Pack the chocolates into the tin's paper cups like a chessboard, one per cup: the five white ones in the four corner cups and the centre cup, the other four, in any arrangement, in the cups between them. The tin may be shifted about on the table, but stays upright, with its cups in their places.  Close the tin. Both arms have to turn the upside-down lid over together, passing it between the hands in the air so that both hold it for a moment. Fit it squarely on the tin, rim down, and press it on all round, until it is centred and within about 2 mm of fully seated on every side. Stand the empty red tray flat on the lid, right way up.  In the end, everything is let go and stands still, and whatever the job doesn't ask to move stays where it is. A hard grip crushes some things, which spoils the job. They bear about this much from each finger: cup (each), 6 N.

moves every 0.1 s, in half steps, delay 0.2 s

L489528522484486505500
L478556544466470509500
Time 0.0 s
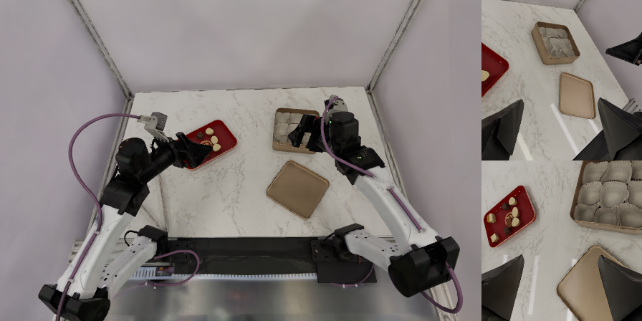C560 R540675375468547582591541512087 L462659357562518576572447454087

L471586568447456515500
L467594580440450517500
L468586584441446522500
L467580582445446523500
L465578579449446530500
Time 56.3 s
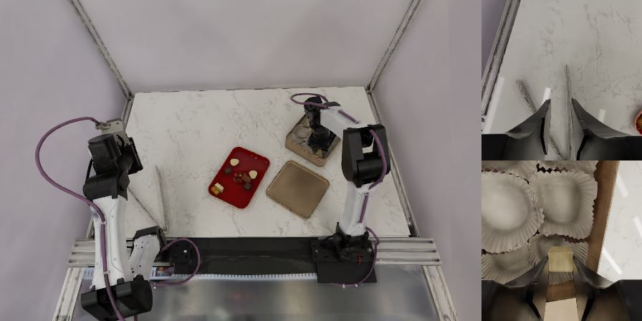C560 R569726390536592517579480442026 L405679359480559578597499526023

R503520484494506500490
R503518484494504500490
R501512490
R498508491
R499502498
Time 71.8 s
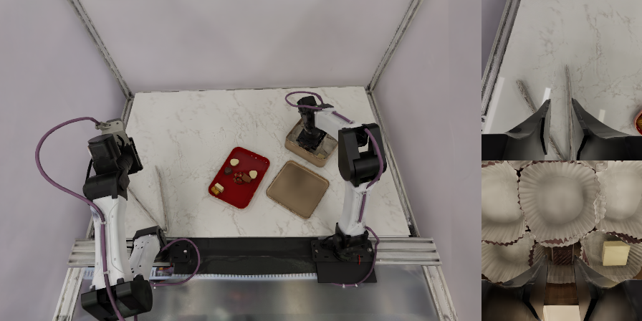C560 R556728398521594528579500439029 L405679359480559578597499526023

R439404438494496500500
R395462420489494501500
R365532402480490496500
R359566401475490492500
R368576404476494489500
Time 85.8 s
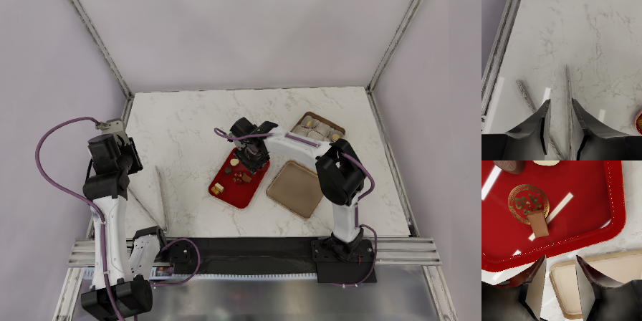C560 R500719366482596522570497572034 L405679359480559578597499526023

R465476506502484513500
R471478506502486513500
R474482503501488511500
R474484503501488511500
R476484503501490511500
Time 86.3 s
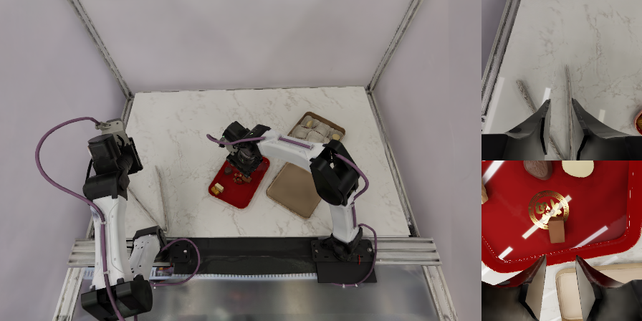C560 R496719365479595521563497578034 L405679359480559578597499526023

R480488502500494508500
R490494499
R496498499
hold
hold
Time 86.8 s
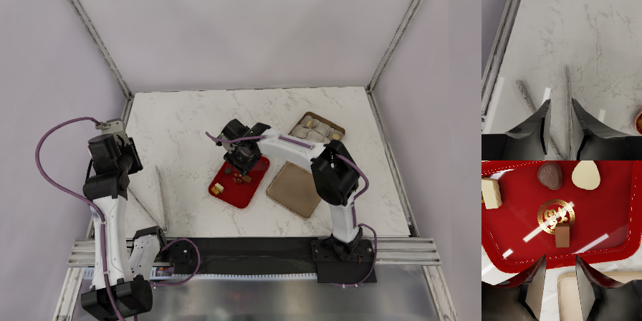C560 R493717365474594520559500580034 L405679359480559578597499526023

hold
R494524506504500501500
R487546515506500506500
R490566514505500504500
R500584506
R509580498499502496500
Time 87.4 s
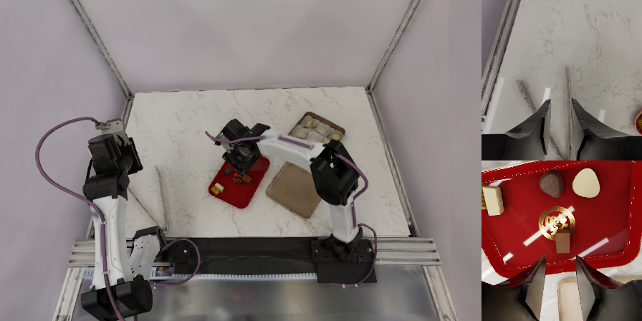C560 R491718366471593522559500581034 L405679359480559578597499526023

R511572497499502496500
R514548496499502496500
R514530494497502495500
R514520494
R514516494
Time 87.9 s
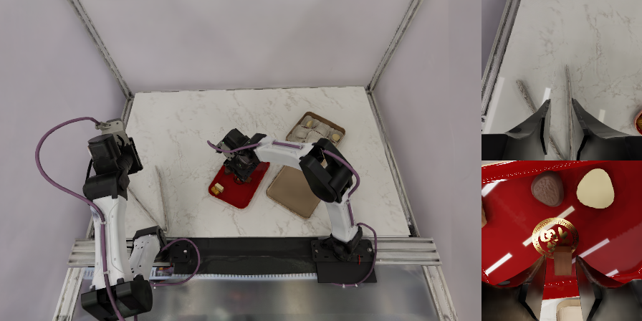C560 R491730366472594521559500581034 L405679359480559578597499526023

R516516495
R514516494
R516516495
R514514494
R512512493
R509508498
R504502499
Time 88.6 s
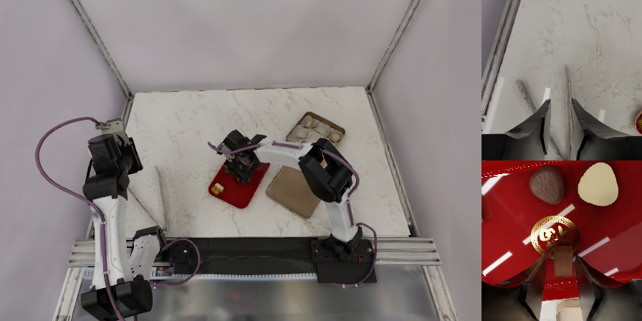C560 R491731366472594520559500581034 L405679359480559578597499526023

hold
hold
hold
R501500502500500500478
R499498502500500500478
R500498500500500500484
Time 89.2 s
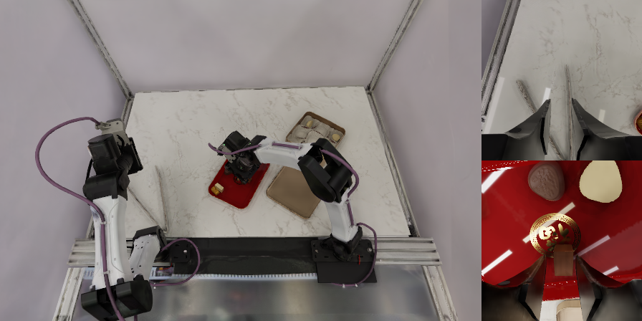C560 R492732365473594519559500581034 L405679359480559578597499526023

R500498500500500500492
R500500500500500500492
R500500500500500500492
R498456501503500503490
R496412505506500508490
R516366503505508504490
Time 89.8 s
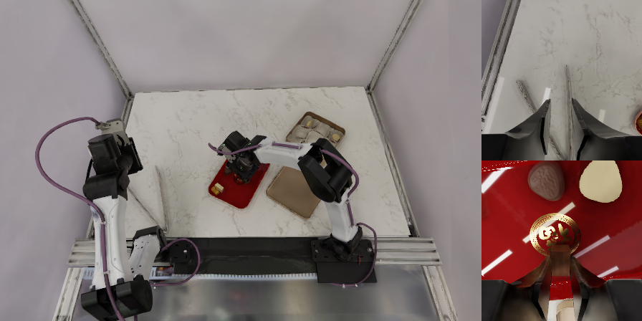C560 R492732365473594519559500581020 L405679359480559578597499526023

R532320505504514501490
R577338530509544498490
R626384553508572494490
R674446559502592486490
R689482558497600482490
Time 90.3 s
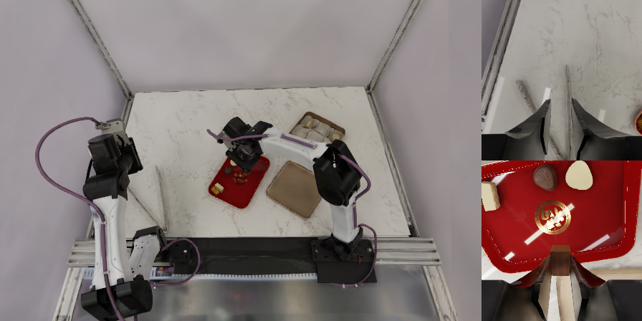C560 R495713368474594524565499576020 L405679359480559578597499526023

R689490547497598482490
R680478542498598485490
R675476545501596484490
R674484547499596481490
R670482552504596480490
